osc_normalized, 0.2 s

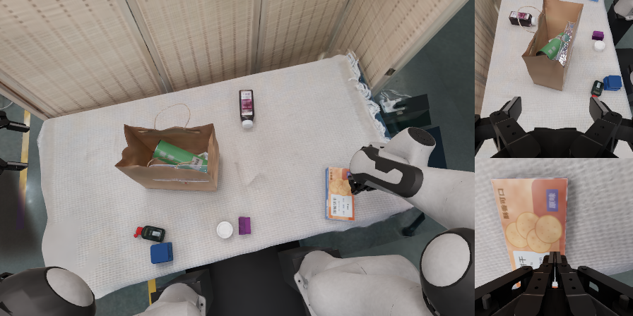R 242 -437 82, -20 17 -97, -32 -94 -10, 1. L 462 444 441, 0 -57 -82, -100 0 0, 85. Camera 153 12 1008, 30 -7 -95, -21 -98 0

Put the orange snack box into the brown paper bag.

[0.003, 0.002, 0.000, 0.000, 0.000, 0.000, 0.99, 0.000, 0.000, 0.000, 0.000, 0.000, 0.000, -1.00]
